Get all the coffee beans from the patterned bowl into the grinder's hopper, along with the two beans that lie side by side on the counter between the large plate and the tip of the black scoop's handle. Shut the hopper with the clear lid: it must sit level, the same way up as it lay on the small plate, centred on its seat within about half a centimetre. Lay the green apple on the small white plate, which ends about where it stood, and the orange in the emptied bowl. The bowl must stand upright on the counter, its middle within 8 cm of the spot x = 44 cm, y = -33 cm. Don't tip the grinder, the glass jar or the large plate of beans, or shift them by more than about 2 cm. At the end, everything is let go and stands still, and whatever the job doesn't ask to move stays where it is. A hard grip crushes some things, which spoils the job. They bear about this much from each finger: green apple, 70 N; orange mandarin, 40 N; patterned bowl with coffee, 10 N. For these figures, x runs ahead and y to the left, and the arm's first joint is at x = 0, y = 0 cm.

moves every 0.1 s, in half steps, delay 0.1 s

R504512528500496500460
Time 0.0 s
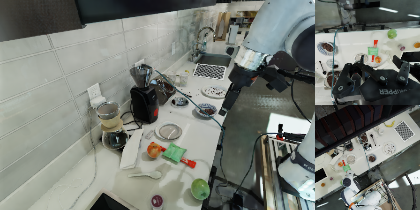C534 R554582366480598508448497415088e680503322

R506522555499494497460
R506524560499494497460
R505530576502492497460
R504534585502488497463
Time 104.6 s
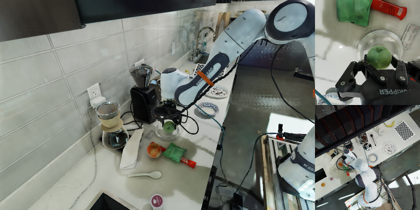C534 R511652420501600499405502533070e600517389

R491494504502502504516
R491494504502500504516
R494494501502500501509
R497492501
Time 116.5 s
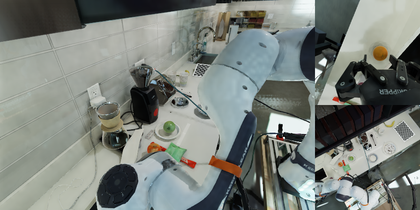C534 R480648287502600499400502497072e570527341

R476538490
R475538491
R475538491
R475534491502504504500
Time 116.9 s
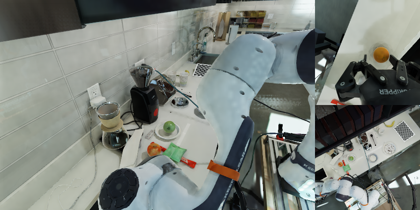C534 R480651287502600499400502497072e569528340

R476528490502504504500
R476522490501504506500
R476520490501504506500
R476518493501504506500
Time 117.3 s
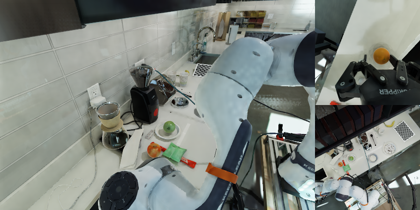C534 R479653287502600499400502497072e568529340

R481518493501504503466
R485514493501504503466
R491508495500504500469
R497502498500502500478
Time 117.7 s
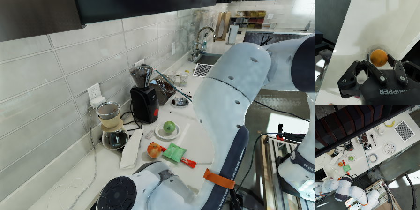C534 R477655286500600500400500498055e567531339

R499498502500500500488
R503500502500500500492
R503498502500500500492
R503498502500500500492
R503498502
R503498502
R503498502
R503498502
R503498502
R503498502
R503498502
R503498502
R503498502
R503498502
R503498502
R503498502
R503498502
R503498502
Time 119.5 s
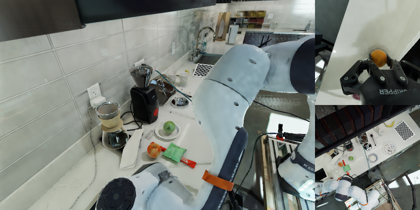C534 R476656286500600500400500499046e567532339

R503498502
hold
hold
hold
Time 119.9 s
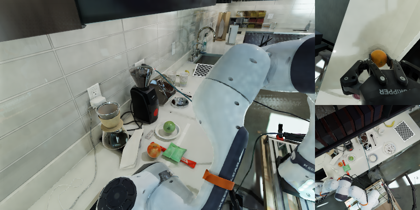C534 R476656286500600500400500499046e567532339

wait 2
R500466500
R501436503500502500490
R505390508500504500490
R514356508499508497490
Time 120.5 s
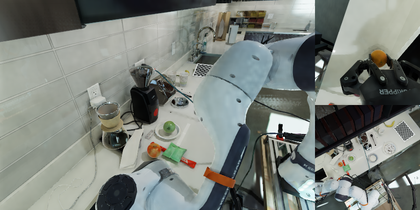C534 R475652287498600500400498499046e568529339

R535348531499510494490
R552352553500512493490
R565398573500512493490
R574440583500510493490
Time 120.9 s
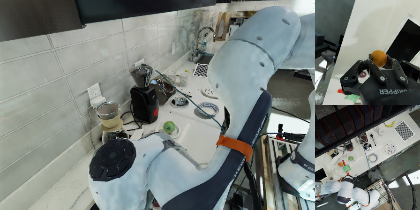C534 R476631291497600500400497506046e576518341

R576472582498508492490
R561490557495504492490
R554494550493504496490
R551494550494504499490
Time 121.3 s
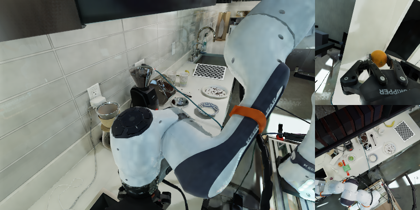C534 R484626304499600503401499512046e585509344

R553492559494506499490
R543490545493502500490
R542486550493502500490
R543486552494504501490
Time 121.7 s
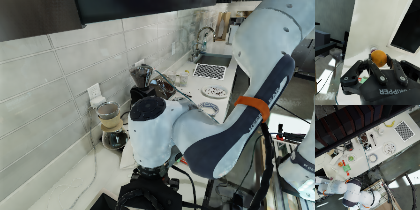C534 R492627315500600502402500518046e591504347

R547488562494506501490
R537488546
R537488551494502501490
R539488555494502501490
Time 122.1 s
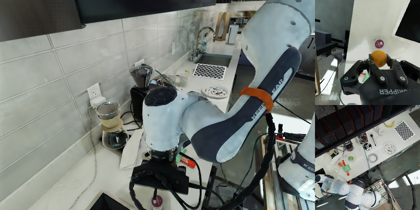C534 R498627325501600502403500523046e598500348

R544488562494504501490
R533488549
R533488549496502502490
R534488551496504502490
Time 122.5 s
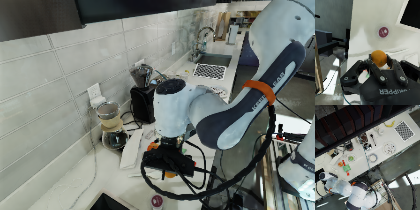C534 R505627336501600502404500528046e604497348

R539488559494504501490
R530488547493502503490
R530488551493502503490
R531488552495502504490
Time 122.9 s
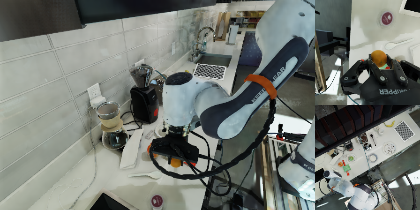C534 R511627346501600502405501533046e609495347

R535488561496504502490
R527488547
R527488547495502504490
R528488550495502504490
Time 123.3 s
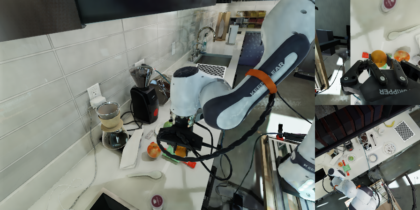C534 R517627357501600502407501537046e613493347

R533490560495504504490
R525490548
R525490551495502504490
R526490553495502504490
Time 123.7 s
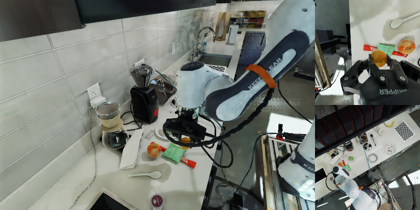C534 R524627367501600502409500542046e617492346

R530490563495504504490
R522490549
R522490551496502502490
R523492554496502502490
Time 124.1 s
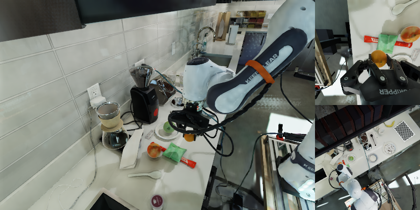C534 R530627377501600502412500547046e620491346

R527492563495502504490
R518492551
R519492554495502504490
R521492558495502504490
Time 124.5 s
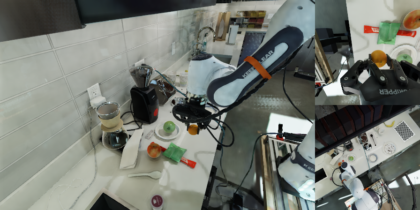C534 R536626387501600501414501551046e622491347

R526492565495504504490
R518492551
R518492555498502503490
R518492558498502503490
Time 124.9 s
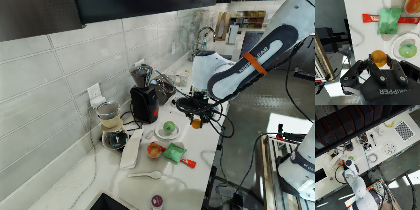C534 R543626397502600501417501555046e624490349

R524492569498502503490
R518492558
R521494562498500503490
R520494566498502503490
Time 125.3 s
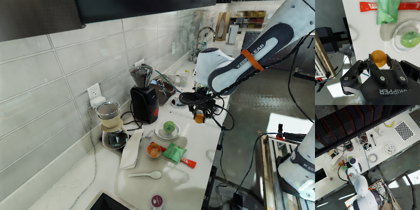C534 R548626406501600501419501559046e625490350

R524494576498502503490
R515494563
R514496569498500503490
R513496574499500502490
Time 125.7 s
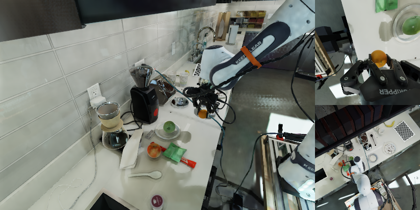C534 R555626416501600501423500563046e626490352

R516498585497502501490
R508500571
R511504577497500501490
R515506579496500500490
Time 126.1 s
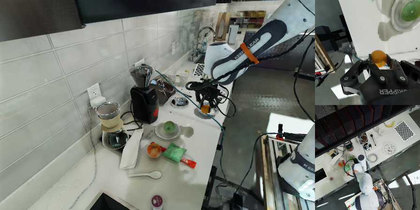C534 R561625426500600501426499567046e627491354

R520506590496502500490
R512506576
R515506579497500498490
R516506580497500498490
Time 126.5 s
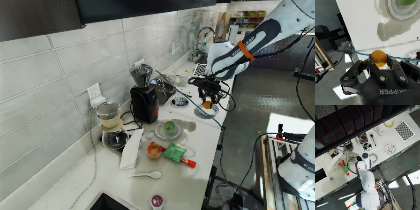C534 R567625436499600502429498571046e626491358

R522504591497502498490
R515504575
R517508579495498497490
R521512581495500497490
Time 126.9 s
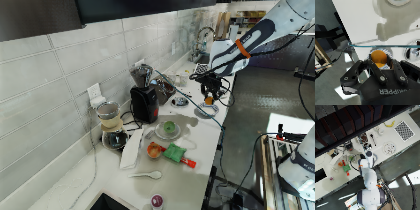C534 R572625446499600503433497574046e625493362

R524514590492502498490
R518514574492500498490
R511538566492498498490
R503562556494500499490
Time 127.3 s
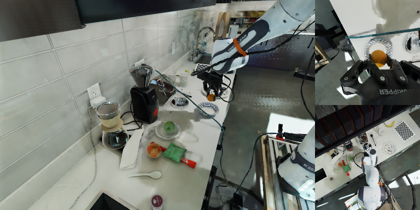C534 R579626456499600503437498577046e624494367

R500582554493500500490
R492568547
R487576544496498502490
R482574536
